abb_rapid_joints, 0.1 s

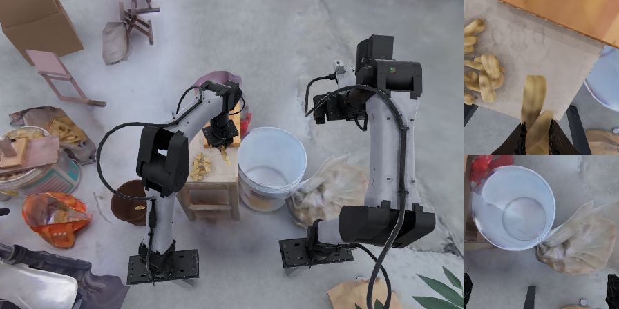R joints -12 78 100 -85 -5 -12, 277 -275 312, 46 -1 -89, 0 -100 1, 94. L joints -31 120 105 -75 0 -47, 347 25 101, -1 1 -100, 27 -96 -1, 16. Camera -141 19 834, 53 -3 -85, -10 -100 -2
T_ROB_R: MoveAbsJ [-12.5,78.0,99.7,-84.8,-4.9,-11.6], vmax, fine, tool0;
T_ROB_R: g_MoveTo 94.0;
T_ROB_L: MoveAbsJ [-30.9,120.4,105.2,-75.3,0.0,-47.1], vmax, fine, tool0;
T_ROB_L: g_MoveTo 15.8;

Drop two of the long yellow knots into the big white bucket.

T_ROB_L: MoveAbsJ [-34.7,120.3,103.7,-67.4,1.0,-50.9], vmax, fine, tool0;
T_ROB_L: g_MoveTo 13.7;
